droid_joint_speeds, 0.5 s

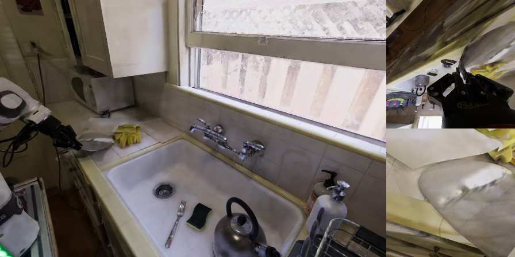R joints -22 -44 107 -159 28 160 89, 306 -237 101, -20 -51 -84, 87 -48 8, 9. Camera -533 -173 559, 67 -58 -47, -64 -76 2

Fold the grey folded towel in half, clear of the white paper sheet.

[-0.04, 0.02, -0.28, 0.00, -0.39, -0.13, -0.58, 0.99]
